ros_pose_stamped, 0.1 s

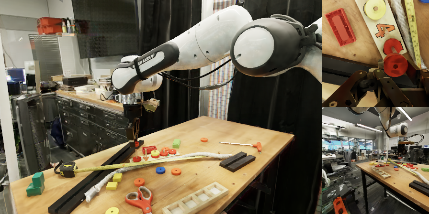R 741 49 89, -1 3 -100, -66 75 3, 36. Camera 122 471 407, 71 -67 -22, -69 -72 -3
pose: {position: {x: 0.7407, y: 0.0488, z: 0.0888}, orientation: {x: 0.356, y: -0.935, z: -0.014, w: 0.001}}
gripper: {position: 0.0356}

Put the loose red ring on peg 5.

pose: {position: {x: 0.7327, y: 0.0495, z: 0.0844}, orientation: {x: 0.360, y: -0.933, z: 0.000, w: -0.002}}
gripper: {position: 0.0000}
